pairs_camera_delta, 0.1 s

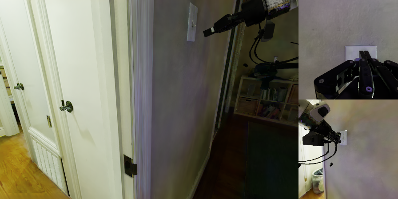R 217 -247 544, -77 20 60, -55 25 -79, 0. Camera 236, 1 -95 -32

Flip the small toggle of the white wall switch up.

position x=-4 y=-6 z=+2 rotation rx=+1.6 ry=-1.1 rz=+1.1
